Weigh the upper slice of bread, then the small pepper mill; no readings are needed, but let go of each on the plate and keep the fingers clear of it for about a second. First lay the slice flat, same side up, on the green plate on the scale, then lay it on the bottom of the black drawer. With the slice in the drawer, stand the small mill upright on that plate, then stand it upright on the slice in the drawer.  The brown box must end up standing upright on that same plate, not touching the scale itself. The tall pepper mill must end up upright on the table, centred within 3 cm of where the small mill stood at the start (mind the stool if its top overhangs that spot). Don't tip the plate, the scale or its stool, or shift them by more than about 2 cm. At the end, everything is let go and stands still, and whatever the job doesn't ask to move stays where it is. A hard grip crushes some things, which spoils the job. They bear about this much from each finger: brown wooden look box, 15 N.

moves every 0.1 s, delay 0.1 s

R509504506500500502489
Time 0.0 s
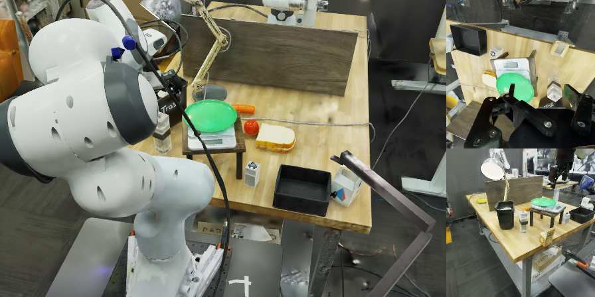C541 R456672491529594519404527510088e447585361

R518508512501501504489
R529512520501501506472
R538516526501501506481
R538517526501500506482
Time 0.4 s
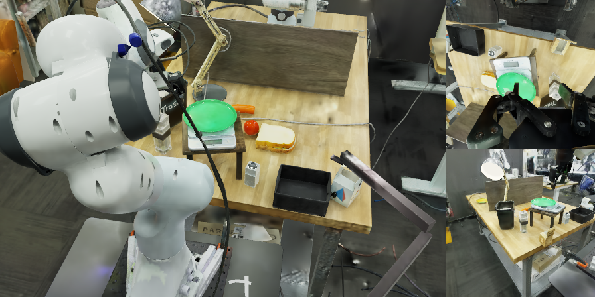C541 R460674494525595520403523512071e448583364

R538518527501500506473
R538517528501500506481
R535514527501499505482
R537513529501499505474
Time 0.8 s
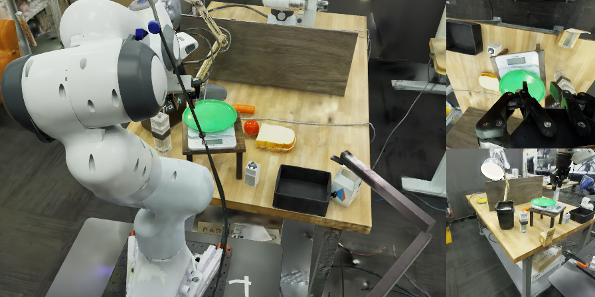C541 R471679500519596520402516514042e450579374

R538514531501500506482
R536513530501500506483
R537515531502500506474
R537517533502500507481
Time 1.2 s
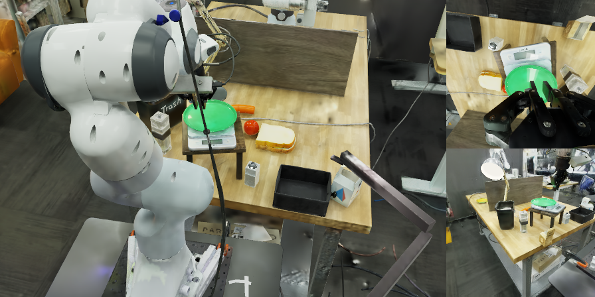C541 R481683506513597521402510515018e454576384

R533516530502500507484
R534517531502500509493
R535518533502501510500
R533517531503501510500
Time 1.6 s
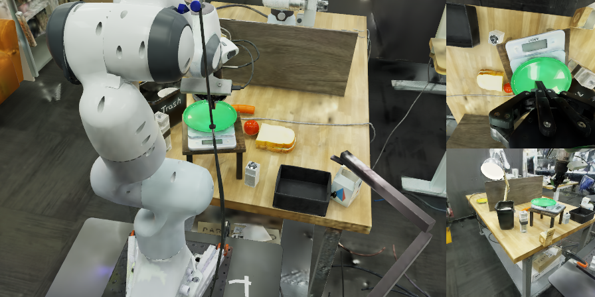C541 R491688513506597522401502516000e459574396

R533519533503501511500
R533521534503501512499
R530520533503501511499
R532522534503501511499
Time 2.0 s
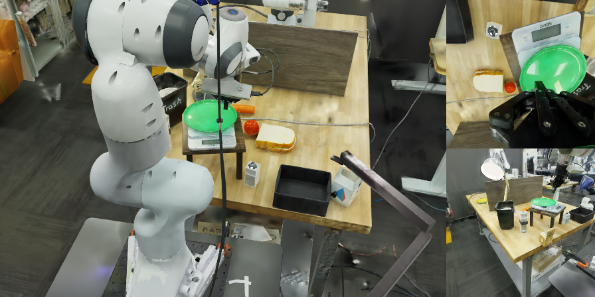C541 R500694520494597525402490519000e464574408

R531523534503500511499
R528522532502500511499
R527525531502500512499
R527527531502500513499
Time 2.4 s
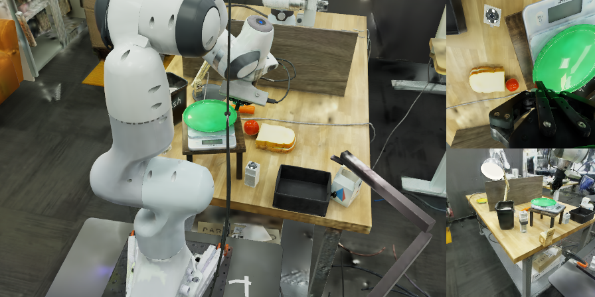C541 R509701527485595528405478521000e469577422

R526526529502500512499
R526530529502500511499
R524533529502500511499
R519532527502500510499
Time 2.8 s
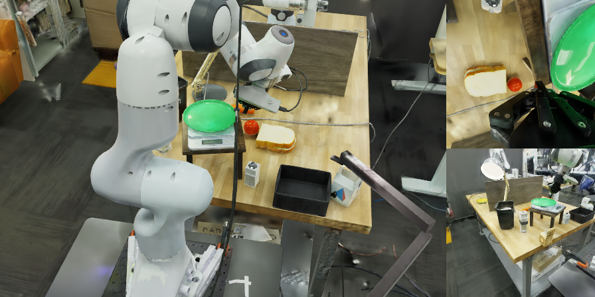C541 R516709534475592530408468523000e474583435

R517535528503500511499
R515537528503500511499
R513534527504500510499
R512532524503500509499
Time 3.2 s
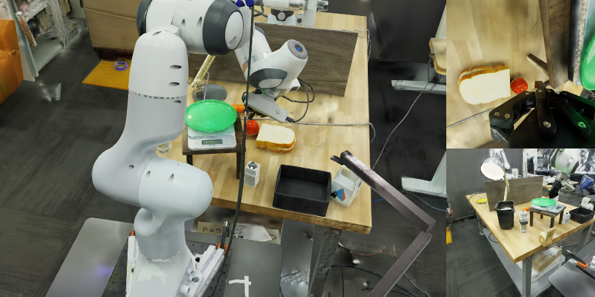C541 R521720540467589531412459524000e480591446

R510528521503500508499
R507522518503499507499
R506517516504499506499
R504510513503499505499
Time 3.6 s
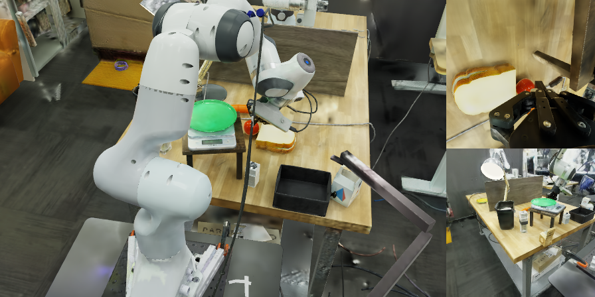C541 R523729543463587532415454525000e486598453

R503507510503499504499
R501505508503499503499
R500505506503499502499
R500506505503499502499
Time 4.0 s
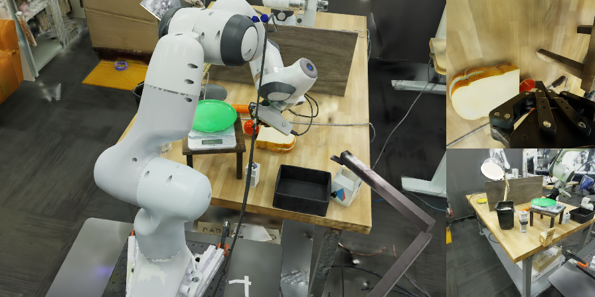C541 R524733545461586533416452524000e488602456

R501506505503499502499
R502507505503500502499
R502505505
R502502505
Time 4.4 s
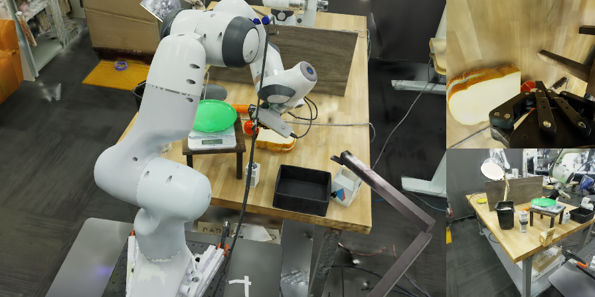C541 R524736546460585533416451524000e489603456

R502499505
R502497505
R502497504
R502498503
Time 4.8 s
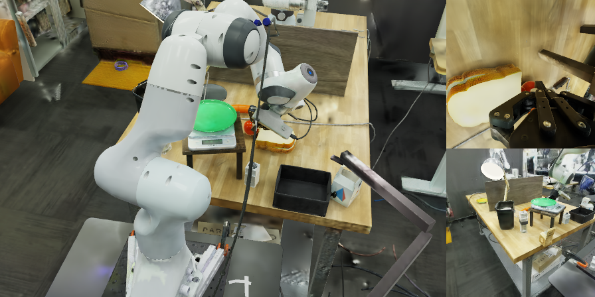C541 R524736546459585533416451524000e490604457

R501499501
hold
hold
hold
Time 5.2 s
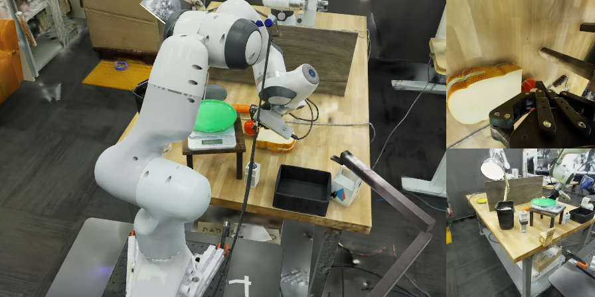C541 R524736547459584535417450523000e490604456

hold
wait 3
R500510499
R500519499
R500526499
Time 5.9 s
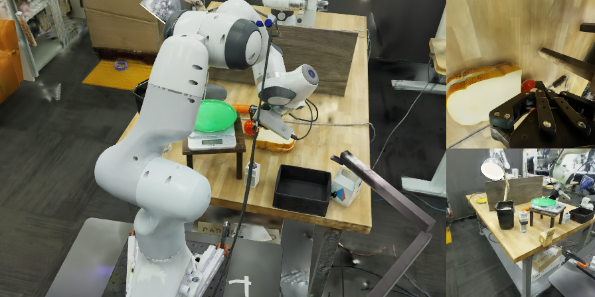C541 R524737547459584535417449523000e491605457

R502530500
R509524502
R515517503
R522509504
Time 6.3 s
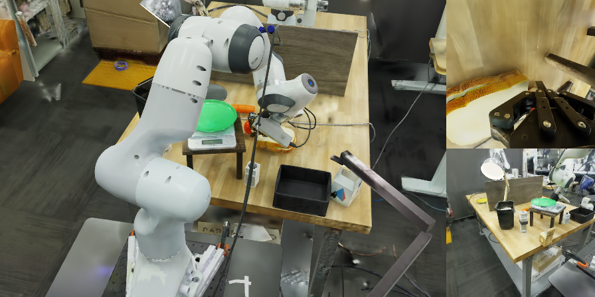C541 R524744546457584534417448523000e492608459

R526503505
R527501504
R527501502
R518502500
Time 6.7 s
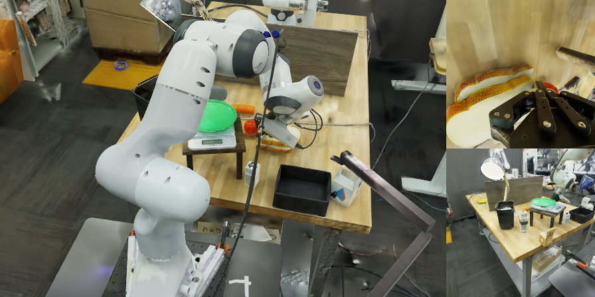C541 R529745547459584536417449523000e495611460

R511502498
R503492498
R498481498498498499499
R502475498498498499514
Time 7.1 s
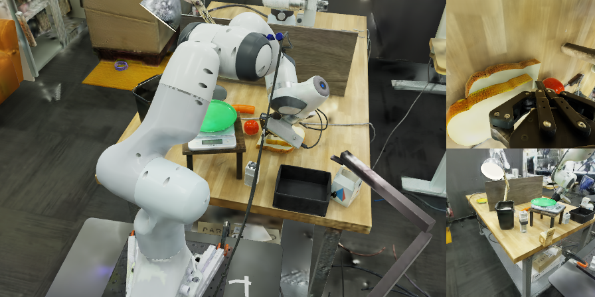C541 R534745548459584536417449523000e497613460

R507472497498499500506
R521475495498498500521
R533481494498498500513
R529487494498499500515
